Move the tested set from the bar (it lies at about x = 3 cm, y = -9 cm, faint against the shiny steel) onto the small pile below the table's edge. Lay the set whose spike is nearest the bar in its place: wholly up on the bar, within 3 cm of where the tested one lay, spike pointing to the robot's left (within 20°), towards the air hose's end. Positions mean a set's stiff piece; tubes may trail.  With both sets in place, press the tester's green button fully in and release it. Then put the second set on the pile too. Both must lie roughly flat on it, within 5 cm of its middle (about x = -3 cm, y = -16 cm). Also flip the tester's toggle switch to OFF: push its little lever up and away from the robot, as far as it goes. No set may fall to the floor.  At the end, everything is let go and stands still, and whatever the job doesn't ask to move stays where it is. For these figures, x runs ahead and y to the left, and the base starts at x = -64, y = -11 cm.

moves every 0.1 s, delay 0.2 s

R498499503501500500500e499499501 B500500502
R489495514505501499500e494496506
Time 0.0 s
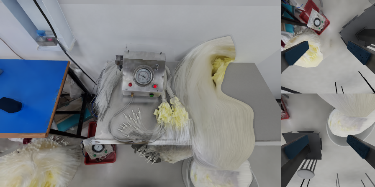C564 R607694193499600498600501500095e636653150 L395668199502600498576497436094e360632164 E500545

R479492525509502498500e490493511
R470487535513502498500e486489516
R462481543517501497500e482485519
R454474549520500497500e479481522
R447465551523500498500e477476523
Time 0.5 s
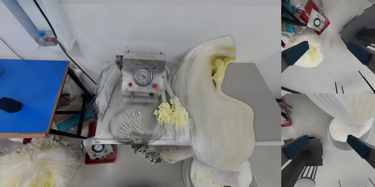C564 R598691204503599511600497497095e632649155 L395668199502600498576497436094e360632164 E500545

R440457550526499500500e476473523
R434450547528496501500e476470522
R430445541529494502500e475466521
R427442532529492503500e476464518
R427442522527490504500e476463516
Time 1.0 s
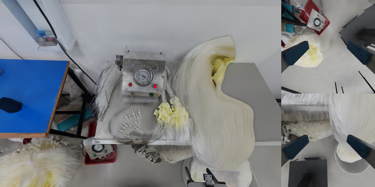C564 R564668233504580559600496498095e619634167 L395668199502600498576497436094e360632164 E500545

R430444513525489504500e477464513
R435450505522489504500e479466510
R442457498518489503500e482469507
R452466494515489503500e486474505
R465475493511491502500e491481503
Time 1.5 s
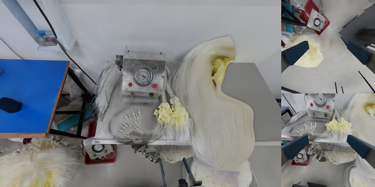C564 R533644240489551585599499514095e609618174 L395668199502600498576497436094e360632164 E500545

R479485495506495501500e493489501
R489492497502498501500e496495501
R495496498
R497497499
R497497499
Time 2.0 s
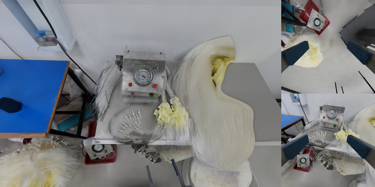C564 R521636238479539590597498523095e605611175 L395668199502600498577497436094e360632164 E500545

R496497499
R497498499
R498498499
hold
hold
hold
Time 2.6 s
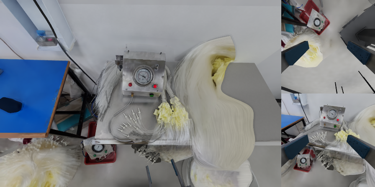C564 R521635238479539590597498524095e605611175 L395668199502600498577497436094e361632164 E500545

L512501502500503499500e506501503
L544504508501511496500e523502512
L584506510503521493500e543503521
L614505506504529491500e561501524
L630500496506533490500e572497523
L632493483507533490500e575493517
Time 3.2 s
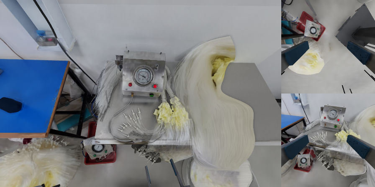C564 R520635238478539590597498524095e605611176 L420670201510600499560494420094e374633169 E500545

L619489474507531491500e570489510
L593489472507525493500e556489504
L555492480505515496500e534492501
L520497492502505499500e513497500
L504499499
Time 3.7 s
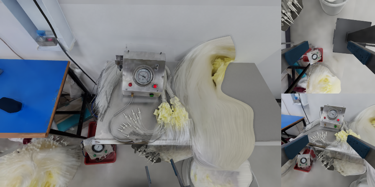C564 R520635238478539590597498524095e605611175 L482666190526597502506500400094e407629176 E500545

hold
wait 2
B505499500
B510498500
B515497500
B518497500
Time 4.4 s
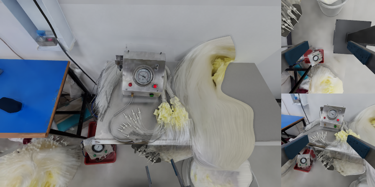C564 R520635239479539590597498524095e605611176 L483666190526597502506500400094e410629177 E500545

B518496499
B518496499
B518496500
B518496500
B519496500
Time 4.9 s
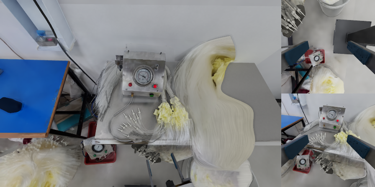C564 R521635244479539590597498524095e606611181 L484666196526597502506500400094e411629182 E500545

B519496500
B519496500
B518496500
B518496500
B518496500
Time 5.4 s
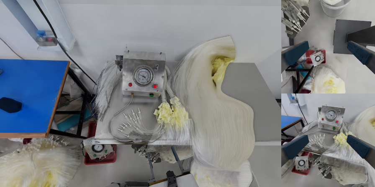C564 R522635251479539590597498524095e607611188 L485666203526597502506500400094e412629189 E500545

B518496499
B518496500
B518496500
B518496500
B518496500
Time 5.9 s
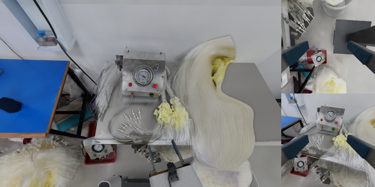C564 R523635257479539590597498524095e608611194 L486666208526597502506500400094e413629195 E500545

B519496500
B519496500
B519496500
B518496499
B518496499
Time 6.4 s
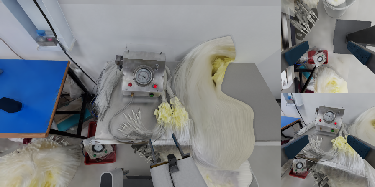C564 R524635263479539590597498524095e609611200 L487666215526597502506500400094e414629201 E500545

B518496500
B518496500
B518496500
B518496500
B518496500
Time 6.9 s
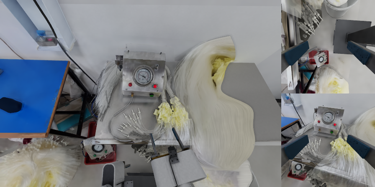C564 R525635269479539590597498524095e610611206 L488666221526597502506500400094e415629207 E500545

B519496500
B519496500
B519496499
B518496499
B518496500
